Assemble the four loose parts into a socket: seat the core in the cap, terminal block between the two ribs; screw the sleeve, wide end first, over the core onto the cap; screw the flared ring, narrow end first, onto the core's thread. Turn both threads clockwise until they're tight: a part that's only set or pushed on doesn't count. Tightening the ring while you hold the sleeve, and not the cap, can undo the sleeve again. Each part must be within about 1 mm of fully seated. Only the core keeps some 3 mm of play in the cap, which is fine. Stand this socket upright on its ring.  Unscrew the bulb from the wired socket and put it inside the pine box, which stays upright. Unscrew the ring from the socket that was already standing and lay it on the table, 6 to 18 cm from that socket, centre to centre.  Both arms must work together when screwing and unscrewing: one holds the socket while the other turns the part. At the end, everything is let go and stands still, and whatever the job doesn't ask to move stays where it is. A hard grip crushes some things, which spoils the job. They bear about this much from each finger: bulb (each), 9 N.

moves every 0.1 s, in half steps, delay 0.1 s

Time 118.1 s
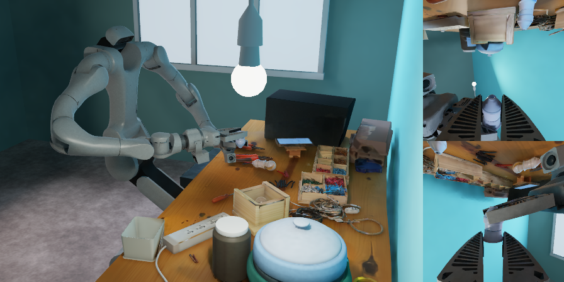C520 R531640671590500543457499590042e371630615 L528652667523472407597499524040e478630804

R496506502501520502500 L500496500499494498490
R497506503501520502500 L500496500499494498490
R497506503503520501500 L501496502498494501490
R497506503503520501500 L501496502498494501490
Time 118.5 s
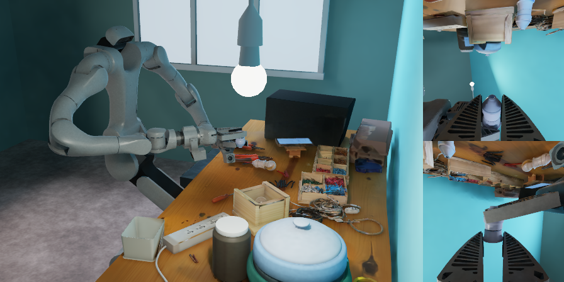C520 R531640670596500529471500596042e368633618 L528651667526471408596499527040e477631804

R497506503503520501500 L500496500499494498490
R497506503503520503500 L500496500499494498490
R497506503503520503500 L501496502498494501490
R499506503503520501500 L501498502498494501490
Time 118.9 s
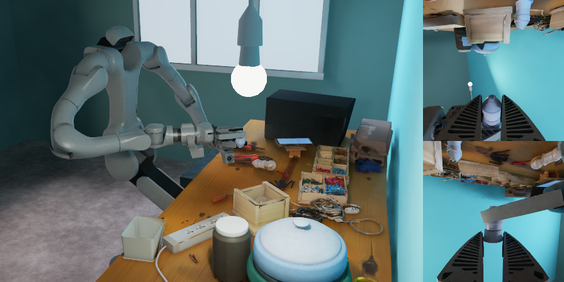C520 R531640670599500512488499599042e368639624 L528651667529471409595499530040e476632805

R499508503503520501500 L500498500500492500490
R499506503503520501500 L500498500500492500490
R499510503503520503500
R499510503503520503500 L501500502500494500490
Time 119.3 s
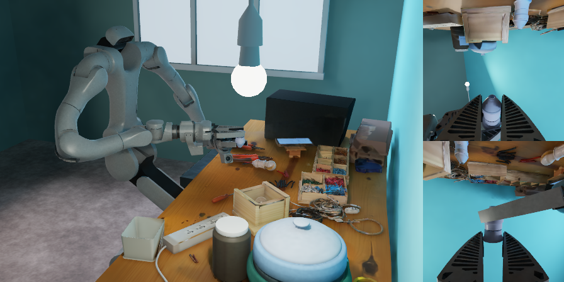C520 R531640669600500497503498600042e369644632 L528651667532471410594500534040e475632805

R499508503503520501500e512534560 L503498501499494498490
R500500500500500500500 L500500500500500500490
R500500500500500500500 L500500500
R497502499
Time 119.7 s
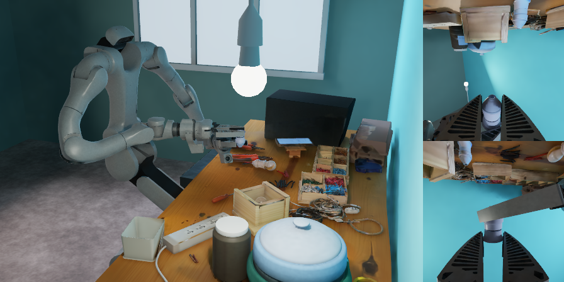C520 R531639669600500492508499600042e370648637 L528651667533471410594500535040e474632805

hold
hold
hold
hold
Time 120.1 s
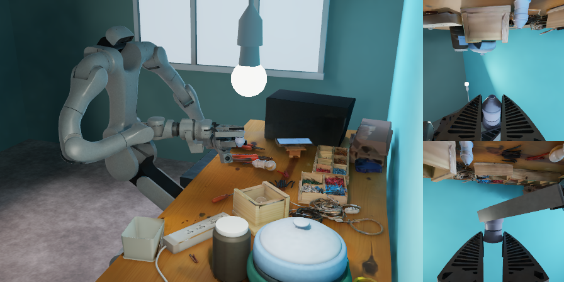C520 R531639669600500490510499600042e370648638 L528651667533471410594499534040e475632805

R501508502500494500500
R499512503500488500500
R498512501500492500500
R498510501501488502500
